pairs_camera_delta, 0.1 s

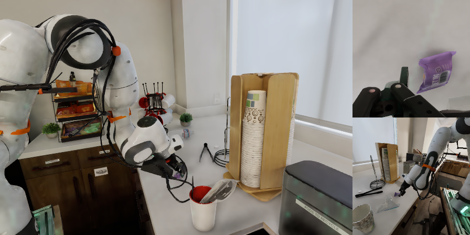R -1 261 868, 31 72 62, -85 -8 52, 70. Camera 501, -5 -97 -25

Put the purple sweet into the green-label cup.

position x=+8 y=+12 z=+11 rotation rx=+0.7 ry=+0.4 rz=+0.1 grip=-1
